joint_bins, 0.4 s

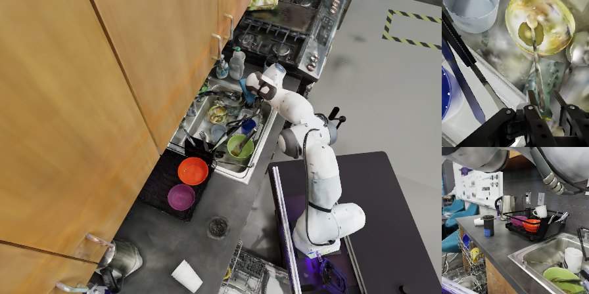R joints -80 52 -2 -74 37 127 61, 748 209 119, 4 49 -87, 96 21 16, 22. Camera -182 421 1445, 45 -4 -89, -10 -99 0

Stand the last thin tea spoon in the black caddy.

124 139 136 136 134 129 115 66
